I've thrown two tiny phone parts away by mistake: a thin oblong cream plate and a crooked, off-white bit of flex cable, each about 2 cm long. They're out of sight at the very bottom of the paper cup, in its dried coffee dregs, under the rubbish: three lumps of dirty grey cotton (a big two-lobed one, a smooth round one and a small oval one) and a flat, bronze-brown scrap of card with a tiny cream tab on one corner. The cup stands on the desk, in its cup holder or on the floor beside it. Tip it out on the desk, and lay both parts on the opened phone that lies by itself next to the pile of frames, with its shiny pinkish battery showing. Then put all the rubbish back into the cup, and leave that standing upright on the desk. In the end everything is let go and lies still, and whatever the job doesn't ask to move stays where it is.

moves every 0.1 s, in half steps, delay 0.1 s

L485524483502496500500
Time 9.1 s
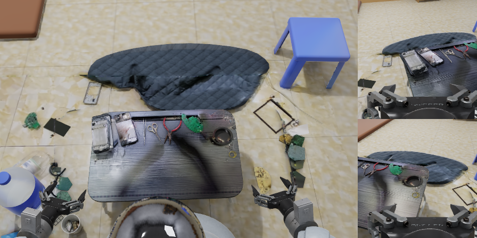C561 R572774338478552583597499526102e565732192 L404774333519560578597499477102e428741190

L468550464502492500500
L449584442500488498500e520446457
L441596433502486496500e506440458
L441614423500486496500
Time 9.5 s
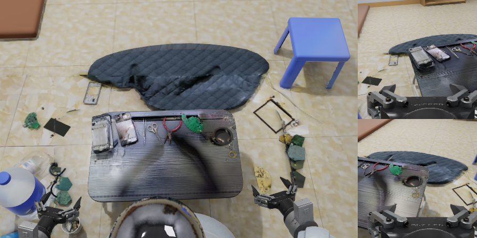C561 R572774338478552583597499526102e565732192 L397783326514556582598501482102e432736186

L443614427502486496500
L449620436502486496500e488486491
L455624444502488498500e468492497
L470626451500492498500
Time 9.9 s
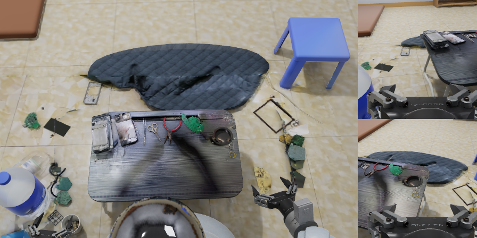C561 R572774338478552583597499526102e565732192 L385807313507552585600500492102e432733184

L476620459502492496500
L481616473504492496500e463528524
L485620475502492498500e451528528
L495622478502496498500
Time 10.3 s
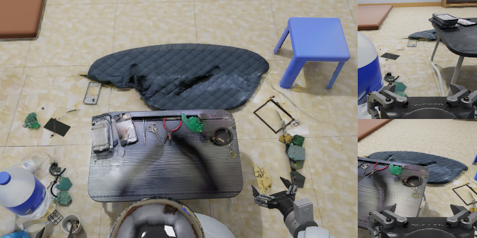C561 R572774338478552583597499526102e565732192 L381826307503549587600500497102e428737187

L497622482504496496500
L495622484502496498500e471558557
L493620484502496498500e469558565
L495608484502496498500
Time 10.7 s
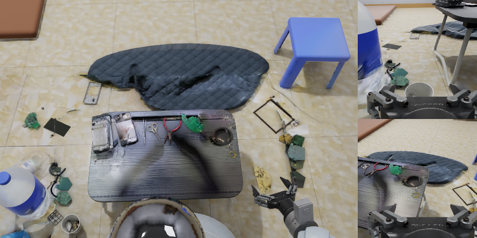C561 R572774338478552583597499526102e565732192 L380849304501546589600499499102e423747197

L497598486
L496558492
L496522496
hold
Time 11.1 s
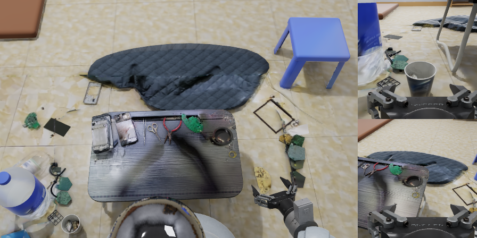C561 R572774338478552583597499526102e565732192 L380864302500545589600499501102e421755207

hold
hold
L499512528
L497524558
L498526578
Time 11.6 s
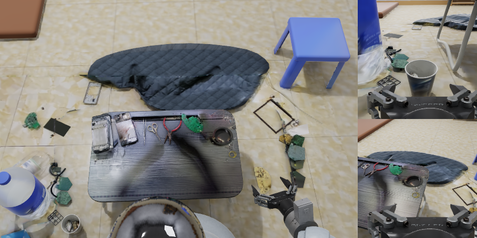C561 R572774338478552583597499526102e565732192 L379866307500545589600499501102e420757211

L496526578
L499524558
L500518542
L501512518500500500462
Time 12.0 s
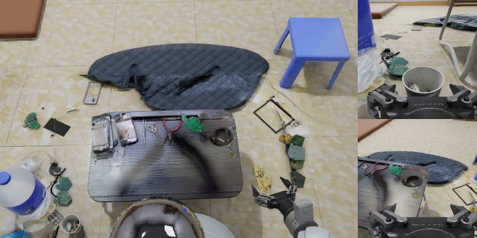C561 R572774338478552583597499526102e565732192 L379870319500545589600499501102e418762220

L500506504500500500462
L500502500500500500471
L500500500500500500490
L500500500500500500492
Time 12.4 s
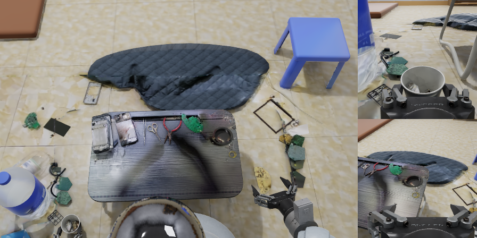C561 R572774338478552583597499526102e565732192 L379871320500545589600499501073e418763221

L500500500500500500492
L500470500500500500492
L500442500
L500398502
L500372504
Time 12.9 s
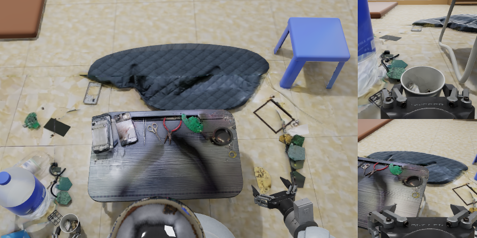C561 R572774338478552583597499526102e565732192 L379864320500546589600498501073e419759214

L500356506
L500354506e482422415
L500352504e474416423
L508358502
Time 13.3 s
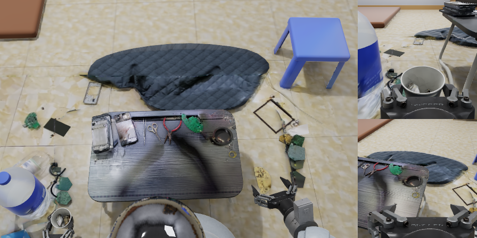C561 R572774338478552583597499526102e565732192 L378838320499546589600498502073e419746197

L508358504
L500356504
L514358511506504506490e482420455
L527362517508508510490e480422461
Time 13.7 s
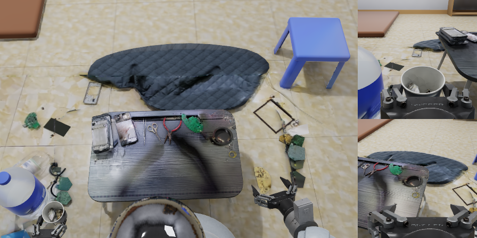C561 R572774338478552583597499526102e565732192 L379812320499545589600498502073e417732186

L575406533513520519490
L604444549521528529490
L624482554521530529490
L623496558523530529490e491542528
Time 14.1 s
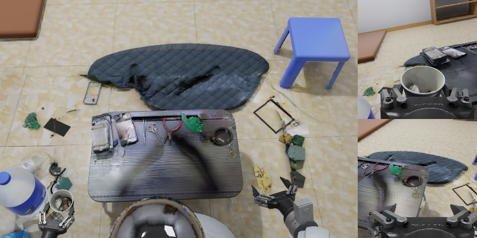C561 R572774338478552583597499526102e565732192 L394796328506537593598517487073e415726184

L623502558523530527490e486548535
L624508556521532529490
L624506556523532529490
L619504558523530529490
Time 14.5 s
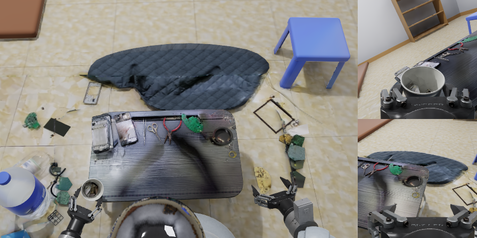C561 R572774338478552583597499526102e565732192 L419796340522525594585542469073e414736191

L619506558521528529490
L619504558523530529490e479554563
L619504558523530529490e471552571
L624508556521532531490
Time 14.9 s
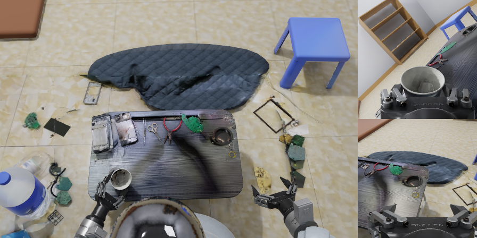C561 R572774338478552583597499526102e565732192 L446797353539517590561568461073e413750204

L624506556521530529490
L619506558523530529490
L621508558523530529490e486548597
L621508558523532531490e483544607
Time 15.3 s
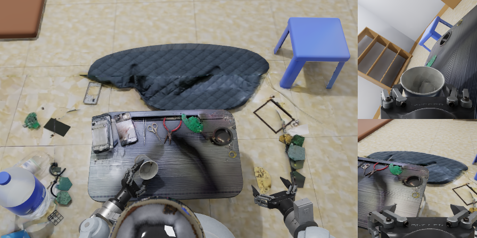C561 R572774338478552583597499526102e565732192 L468799363553515583538584461073e412759218

L624508556521532531490
L622508556521532531490
L624508556523532531490
L621508558523530531490
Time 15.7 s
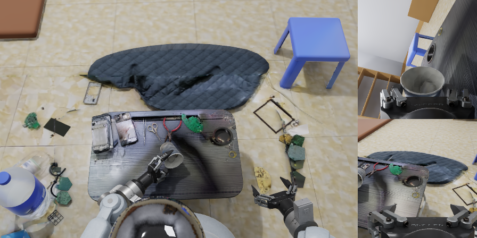C561 R572774338478552583597499526102e565732192 L493801374568518572507595470073e412767240

L624508556521530531490e510514637
L624506554523532531490e509502643
L581502532536528534490
L538496508549522532490
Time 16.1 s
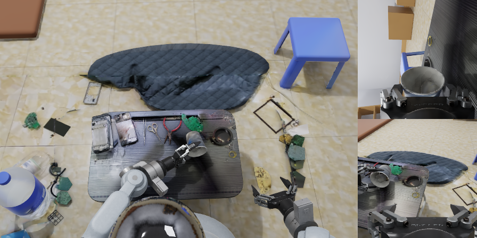C561 R572774338478552583597499526102e565732192 L517802385577523560479597489073e413769264

L479500487545516528490
L439498483539510524490
L390496487535504522490
L369496482531502517490
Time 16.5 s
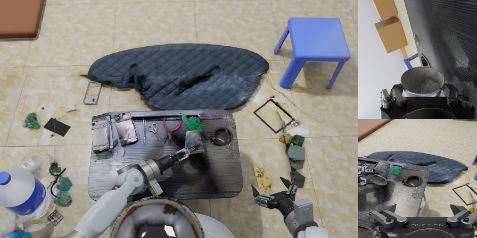C561 R572774338478552583597499526102e565732192 L511801382578520559460589522073e403765268

L351500483531500517490
L349498485531500519490
L351496485529500521490
L350492487531500521490
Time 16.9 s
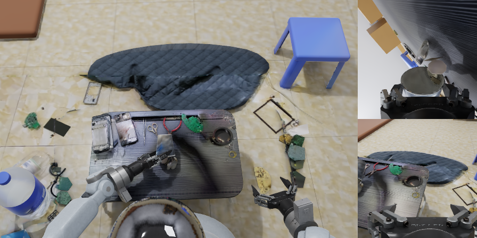C561 R572774338478552583597499526102e565732192 L482802378576517563449575541073e385755261

L374490488531502521490
L398494487529502521490
L429490487529504521490
L447488488531504523490
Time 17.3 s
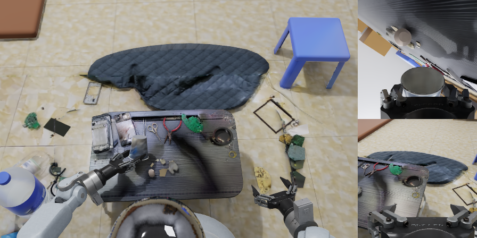C561 R572774338478552583597499526102e565732192 L459800375575514565439555558073e374746256

L472490495517502513490
L494494498
L504494498
L504494500
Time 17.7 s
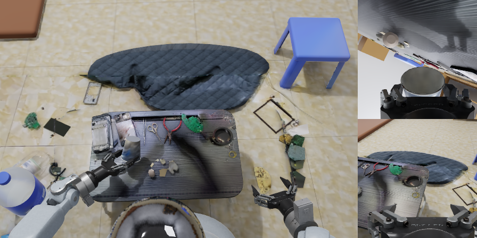C561 R572774338478552583597499526102e565732192 L453799374574514565436543563073e371742254

L502496500
L502496500
L502496500
hold
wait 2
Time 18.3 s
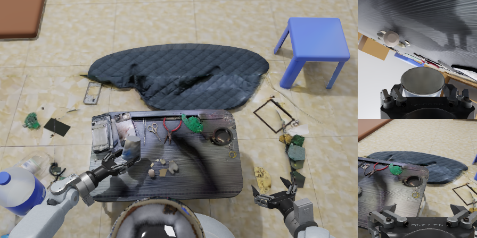C561 R572774338478552583597499526102e565732192 L454799374575514565436544564073e371742254

hold
L498490496485492481490
L494480494470484465490
L495480486456478450490
L493480486449472440490
L493490482445470433490
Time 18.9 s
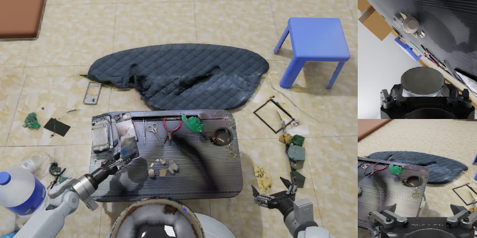C561 R572774338478552583597499526102e565732192 L451794373568510572447575540073e372743249

L495496480443470431490
L493500482441470433490
L493500482443470433490
L493500482445470431490
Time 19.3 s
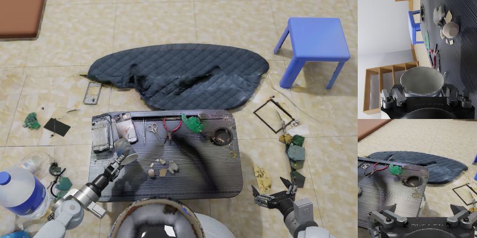C561 R572774338478552583597499526102e565732192 L447794372555512583490599492073e376744238

L495504480443470431490
L495504482443472433490
L495500484445472435490
L493500486447472437490
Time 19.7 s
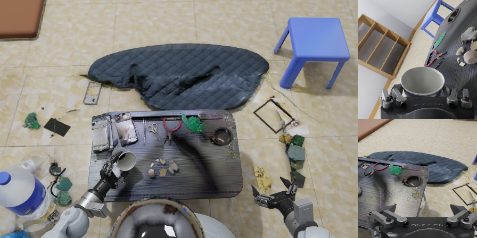C561 R572774338478552583597499526102e565732192 L444797369544524586544578456073e380745228

L495500484447472435490
L495504486447472435490e534510464
L493506486449472438490e540516468
L492514492460476452490
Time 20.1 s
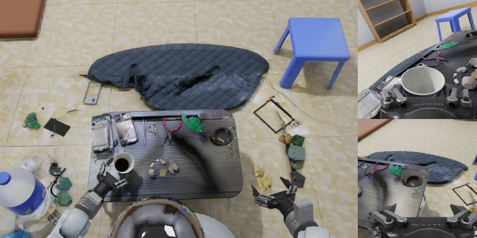C561 R572774338478552583597499526102e565732192 L442801365541539582581526448073e385745222

L494524494472484467490
L498522496485492481490
L496518500496498496490
L498512502
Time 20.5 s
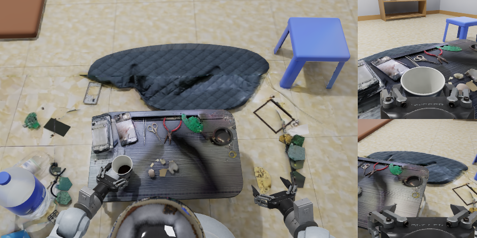C561 R572774338478552583597499526102e565732192 L441805363542545579589499454073e390748219

L500512502
L502510500
L502510498
L502510496
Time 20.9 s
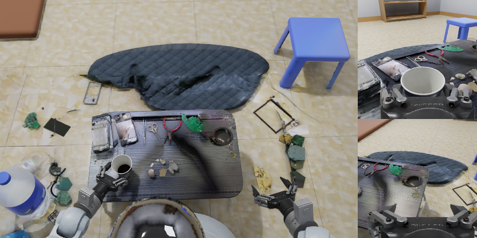C561 R572774338478552583597499526102e565732192 L441805364542544580589499454073e390748220

L502510496
L502510496
L502510496
L502508496
L502508496
L500506496498500500529
L500504496498500500529
L498468496500500500523
L496432494500500500507
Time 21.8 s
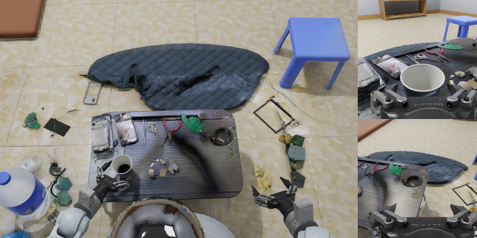C561 R572774338478552583597499526102e565732192 L441806363542545579589498454097e389748220

L496416500494500506460
L498422504485500511460
L508434510471502519460
L511446517461502524472
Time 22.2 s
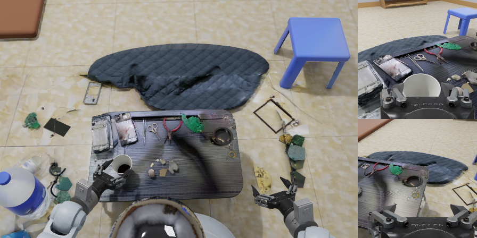C561 R572774338478552583597499526102e565732192 L439796361536562569589497455061e381742227

L521450525461504526484
L523472517456508532493e334294799
L524498507442504537472e407278832
L512512505432500549473e476262851
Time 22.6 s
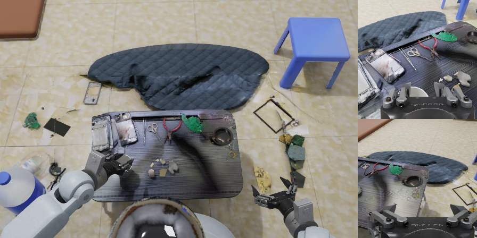C561 R572774338478552583597499526102e565732192 L449788365535576555588494453042e364731257

L516542505419498560482e554240885
L518564509411498574495e636226905
L507588516412500584500e698220890
L486600533420500592500e766204857
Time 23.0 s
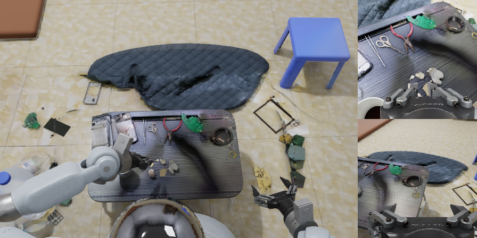C561 R572774338478552583597499526102e565732192 L471794362536590526585481450020e369716296

L439596553446498586500e742250761
L406582584477494571500e697320661
L414540588500492544500e609402569
L458510540503496514500
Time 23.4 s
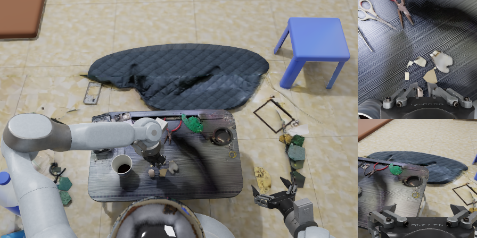C561 R572774338478552583597499526102e565732192 L470809365501600496587498452019e400688336

L494500502
hold
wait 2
L500520502500504500500
L500540508500512500500
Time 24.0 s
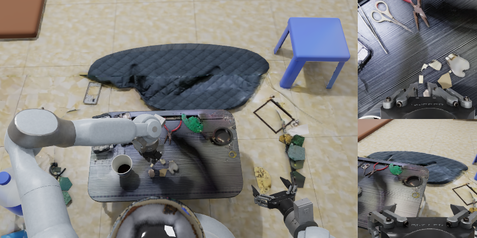C561 R572774338478552583597499526102e565732192 L467810369497600497588501452019e403686338

L500538502500508500500e528498511
L498524500
L496512502
L498512504e526480509
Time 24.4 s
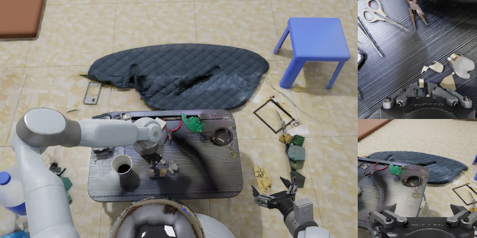C561 R572774338478552583597499526102e565732192 L467816369497600497586501448019e407686339

L502512500e534474512
L496508504
L496508502
L496508502
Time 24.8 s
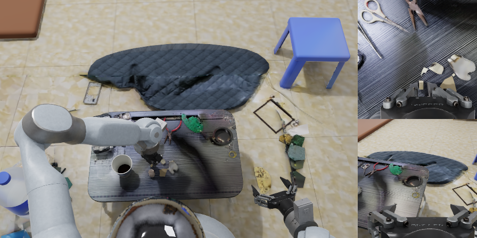C561 R572774338478552583597499526102e565732192 L468817369498600497586500448019e410683340

L496508500
L496508500
L496508500
L496508500
L496508500
L496508500
L496508500500500500487
L496508500500500500487
L496508498500500502492e514490505
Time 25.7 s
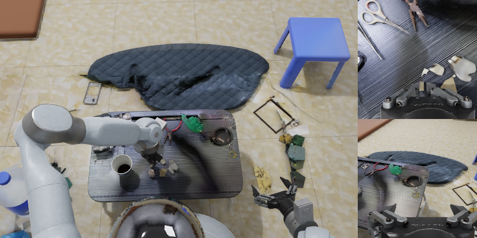C561 R572774338478552583597499526102e565732192 L468818370498600497586500448007e410683341

L496506496e514490505
L494506498
L496506496
L496506496
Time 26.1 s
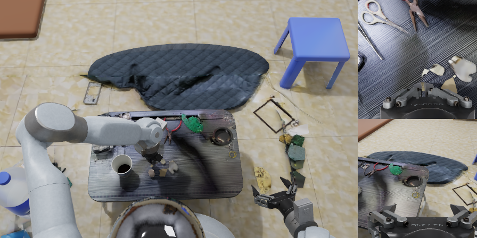C561 R572774338478552583597499526102e565732192 L468818370497600497586501448007e411680341

L496506496
L496506496
L496506496
L496468496
L496430498
L476424539504500496500
L456438578508500492500
L429468601510498494500e475466485
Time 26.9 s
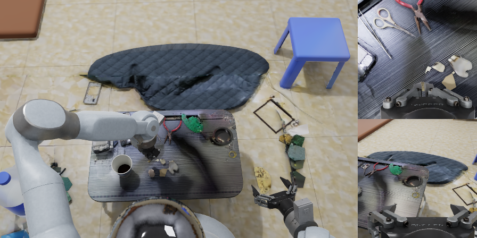C561 R572774338478552583597499526102e565732192 L464808373498600498585500448007e408675339

L425486615512498495500e490476492
L412496620512498497500
L412498618512498495500
L417504612512498495500
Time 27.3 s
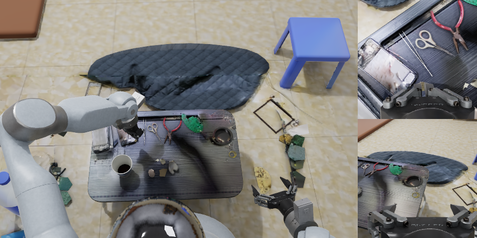C561 R572774338478552583597499526102e565732192 L449805395503600506585500447007e404672337

L423510603510496494500e512518507
L451538566506496496500e527526515
L470560533
L494552504
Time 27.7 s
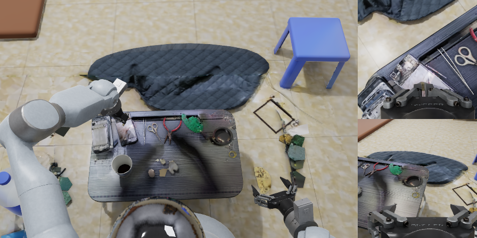C561 R572774338478552583597499526102e565732192 L437810412506599512586501449007e405677338

L498528500
L502506506502500500513e522492507
L504502502500500500513e526486509
L500500500500502500509
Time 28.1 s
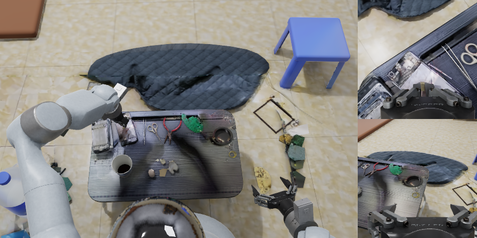C561 R572774338478552583597499526102e565732192 L436816412506599511586500449013e408681340

hold
hold
hold
hold
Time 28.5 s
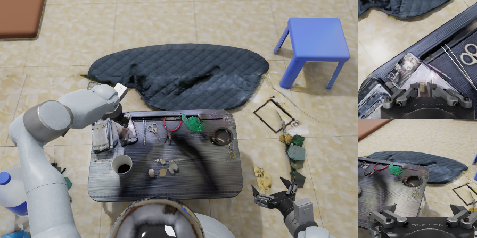C561 R572774338478552583597499526102e565732192 L436816412507599512586500449019e410679340

L502466498
L504432496500502500500
L535432470498514504500
L567454437494526506500
L592482408490534508500e548446504
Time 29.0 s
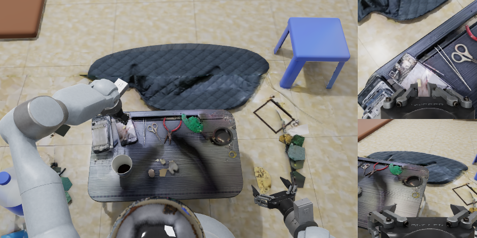C561 R572774338478552583597499526102e565732192 L439805408505599510583501444019e409671339

L595492404492534508500e558454507
L591496404492534510500
L587498404492534510500
L586498410492534508500
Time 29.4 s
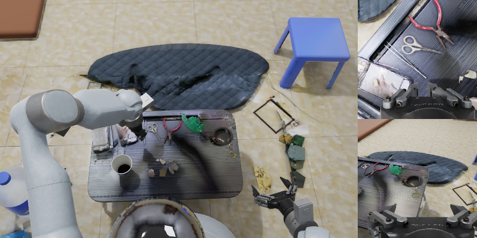C561 R572774338478552583597499526102e565732192 L458804390500600503567502426019e419663340

L586498412492532508500
L559524443494522504500
L533548470498512502500
L507536488
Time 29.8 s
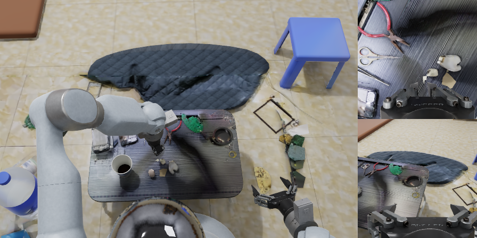C561 R572774338478552583597499526102e565732192 L472808377496600499552501414019e429662341

L504512496
L502500504
L502500504
L502500504
L502500504
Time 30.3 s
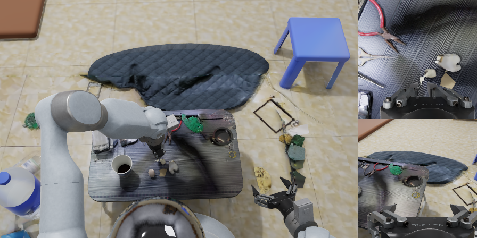C561 R572774338478552583597499526102e565732192 L472810376496600498551501414019e431664342

hold
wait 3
L500522498
L502544498
L498540496
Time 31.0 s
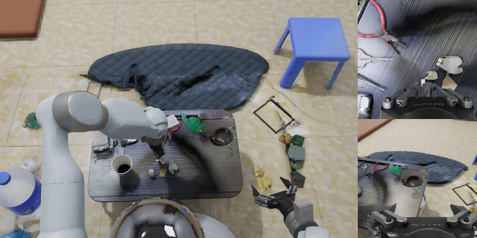C561 R572774338478552583597499526102e565732192 L473812376496600499551501414019e431666342

L498524498e492526504
L500512504e490518502
L502512498
L502508498
